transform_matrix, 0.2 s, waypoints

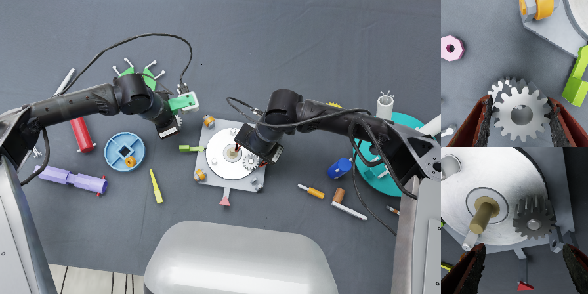R 397 -22 84, -18 19 -96, -43 -90 -10, 61. L 472 175 64, 10 -24 -97, -90 -43 1, 42. Camera 159 23 1027, 26 3 -96, 10 -99 0
right matrix: 0.884 -0.431 -0.179 0.397 -0.397 -0.897 0.194 -0.022 -0.245 -0.101 -0.964 0.084; gripper: 0.061
left matrix: 0.414 -0.905 0.102 0.472 -0.872 -0.426 -0.240 0.175 0.261 0.010 -0.965 0.064; gripper: 0.042

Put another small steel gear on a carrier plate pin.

right matrix: 0.890 -0.428 -0.157 0.402 -0.397 -0.897 0.195 -0.034 -0.224 -0.111 -0.968 0.086
left matrix: 0.402 -0.910 0.104 0.466 -0.877 -0.415 -0.241 0.167 0.262 0.006 -0.965 0.072; gripper: 0.027
